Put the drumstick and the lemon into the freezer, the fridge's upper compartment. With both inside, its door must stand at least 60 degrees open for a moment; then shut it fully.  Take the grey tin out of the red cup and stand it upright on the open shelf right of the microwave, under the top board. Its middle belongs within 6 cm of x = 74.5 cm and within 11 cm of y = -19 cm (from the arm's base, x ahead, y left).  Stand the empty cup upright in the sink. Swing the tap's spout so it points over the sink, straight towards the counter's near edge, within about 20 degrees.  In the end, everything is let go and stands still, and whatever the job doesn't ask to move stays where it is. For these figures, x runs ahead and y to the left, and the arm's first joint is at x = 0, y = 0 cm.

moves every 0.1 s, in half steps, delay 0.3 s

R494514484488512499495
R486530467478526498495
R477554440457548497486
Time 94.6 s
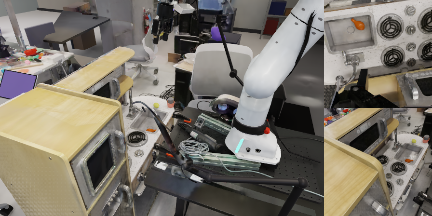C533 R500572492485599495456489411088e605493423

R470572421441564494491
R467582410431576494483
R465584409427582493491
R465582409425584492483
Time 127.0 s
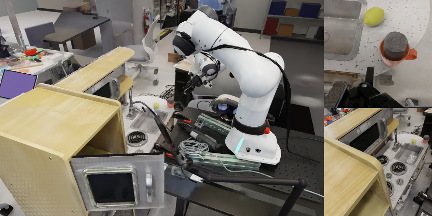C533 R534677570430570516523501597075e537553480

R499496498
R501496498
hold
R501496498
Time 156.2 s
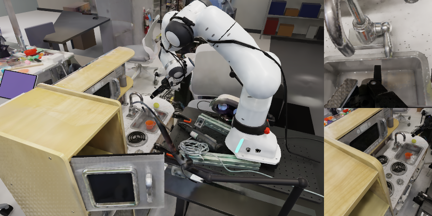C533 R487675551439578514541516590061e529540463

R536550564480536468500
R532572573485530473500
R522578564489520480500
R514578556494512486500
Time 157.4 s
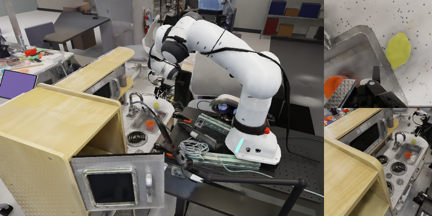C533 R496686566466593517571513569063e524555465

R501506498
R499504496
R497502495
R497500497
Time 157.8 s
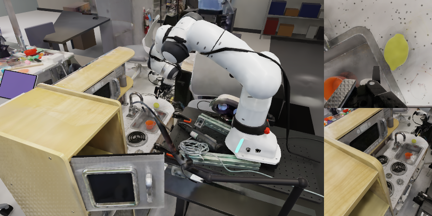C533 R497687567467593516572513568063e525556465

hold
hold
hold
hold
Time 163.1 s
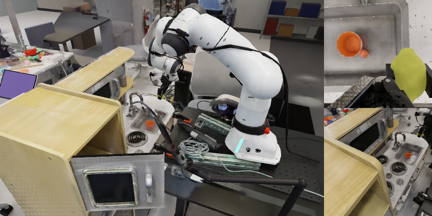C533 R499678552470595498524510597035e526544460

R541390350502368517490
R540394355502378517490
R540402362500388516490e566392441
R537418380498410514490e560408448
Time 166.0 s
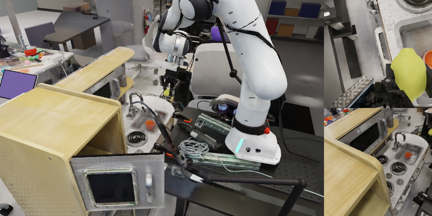C533 R509652516480593468416501555035e542514447

R497500503
hold
hold
hold
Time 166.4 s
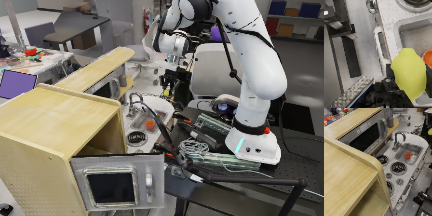C533 R508652517480593469416500555035e542515447

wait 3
R494500492499502502490e504496499
R477504469496502507490e508494500
R454510433489504516490e515488498
R428514391483504524490e523480498
R413510350477506531490e538468496
R401496315473506538490e554456494
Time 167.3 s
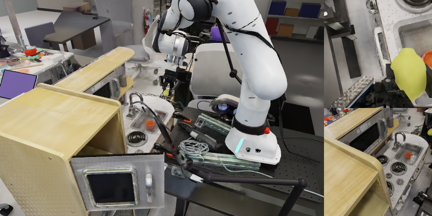C533 R506653515479592467416500555035e541515447

R399474292474506543490e570444488
R406452277476508543490e582434481
R421432267479508540490e593428472
R443418262482508536490e601426463
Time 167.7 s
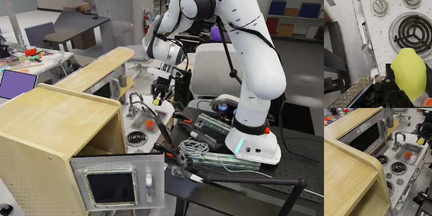C533 R489657490465582454418497557035e543513446

R473412265485506531490e606426454
R505414277491504525490e610428447
R537424299497504520490e612432439
R565438323503504513490e612438431
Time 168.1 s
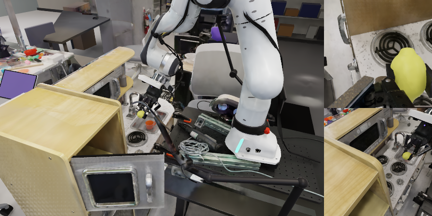C533 R473649452450565444421491560035e551506442

R586454352510504509490e609446426
R603472381515502504490e607454426
R610486410518502501490e601462426
R610496433521500498490e594468430
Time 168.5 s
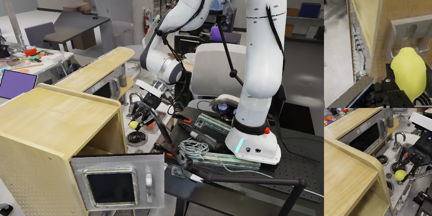C533 R474639420444557440422487562035e561499435

R601504455522500496490e586476435
R586508480521502498490e574482442
R569508506521504500490e558486454
R551510524519504499490e544490467
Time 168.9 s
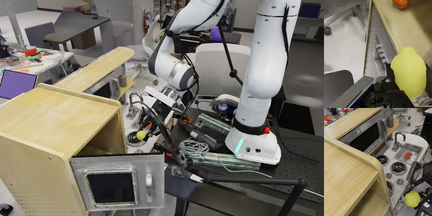C533 R485638404444559442421485560035e570495427

R540510528515504498490
R530508525513504499490
R527508524513504499490
R525508521511502499490
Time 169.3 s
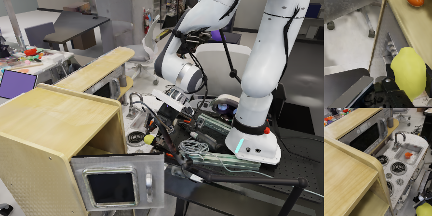C533 R491638402444561444422483560035e575494423

R525508521511502499490
R522506518509502498490
R515502512506502500490
R509500507
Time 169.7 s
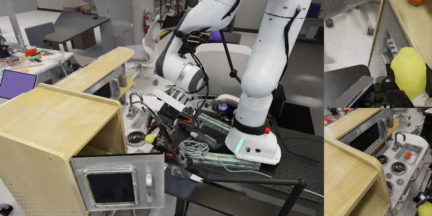C533 R492638403444562446422482560035e576494422

hold
hold
hold
R496502499
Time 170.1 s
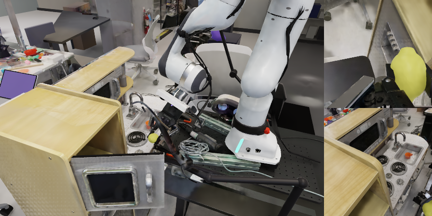C533 R494639405443564448423480560035e578493421

R496502499
R497502497
R497502497
R497502497
R497502497
R497502497
R484508475491500502490
R470516452484500504490
R445526412471498509490
R425538382459498514490
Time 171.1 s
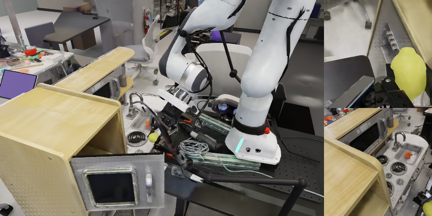C533 R494638405443564448423480560035e577494421

R411548362452498516490
R404560351448498515490
R394568359452502516490
R387572369458508516490
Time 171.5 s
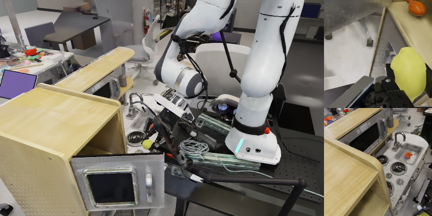C533 R486639391439551439424485563035e565498428

R372572413478520519490
R364572450497528520490
R365562494515536521490
R369550522528538520490
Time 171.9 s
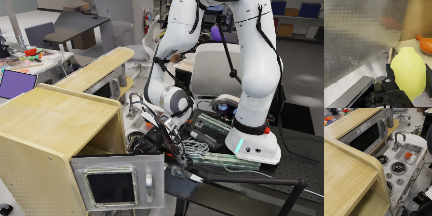C533 R470645372433531433427492568035e543512439

R385540533531534517490
R399532537531530515490
R425532525522518510490
R444534514514510508490e470544502
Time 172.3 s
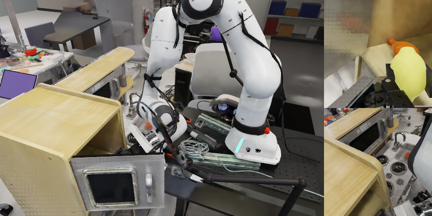C533 R451653373418529451445479580035e530523440

R467530506509504505490e476540512
R482528503506502502490
R493520502504500501520
R498512499502500501520
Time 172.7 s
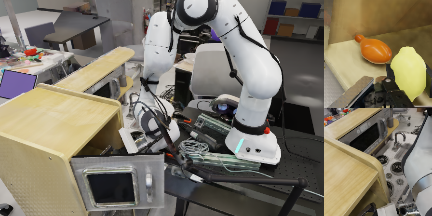C533 R441655377413529461453469583035e527527438

R499506498502498501520
R499504496502498501513e498510516
R501504496e498510514
R502504499
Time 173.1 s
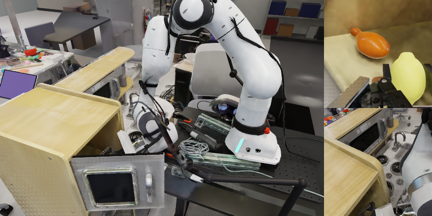C533 R440658377412530462453468583051e525530440

R502506501
R502504499
hold
hold
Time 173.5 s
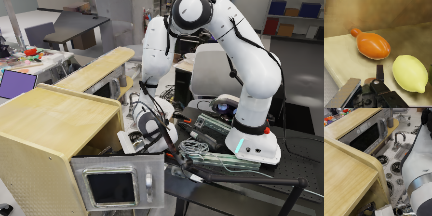C533 R440658377412529462454468583055e525531441

hold
hold
hold
hold
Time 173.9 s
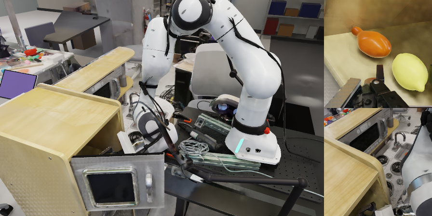C533 R440658377412530462453468582055e525531441

hold
R526486505
R549472509498498499500
R594462484482482491500
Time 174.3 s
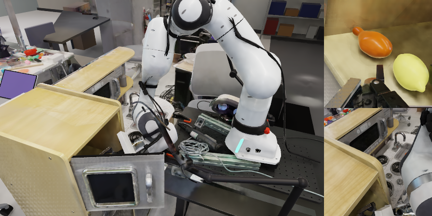C533 R440658377413530462453468582055e526531442

R631452461465466484500
R656444454455454475495e561440542
R669442459451450468495e566438541
R668434507467456462482
R665428549484462458486
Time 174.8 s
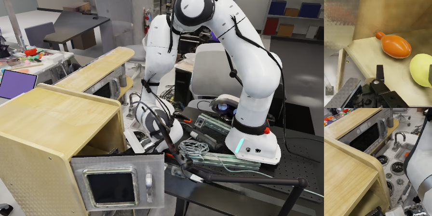C533 R454655370422528445439481577054e529528447

R655422592503470457472
R650416620517476459481
R634406624529480462471
R623402619534484466478
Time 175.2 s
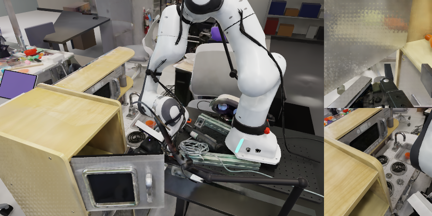C533 R475648373442531424421503561036e542517450

R592384596539486471482
R559360580543488479491
R513328558549490489494
R482302543555490496500
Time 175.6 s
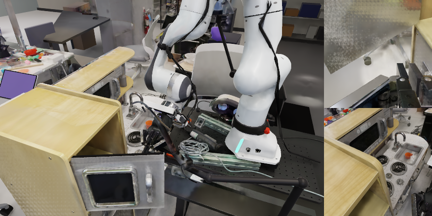C533 R491639389459548422416512552006e564500436

R460282524557490503500
R450270509559490506500
R451274489553492504500
R458294470546494498500
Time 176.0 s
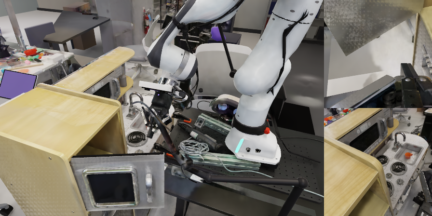C533 R490619397470566431412509547001e587495409

R455328438542496491500
R446356410542500484500
R440402372539506480500
R436438348537512479500
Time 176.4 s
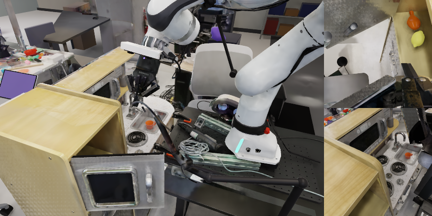C533 R479587397469583454410490543001e606501388

R445482331532516475500
R454510328530518475500
R474542331524518473500
R491560336520520472500
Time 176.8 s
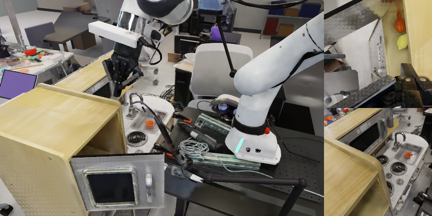C533 R468575377473593476411485544001e605506381

R510568360514518473500
R521568379512516472500
R523552415508514477500
R521538437507512481500
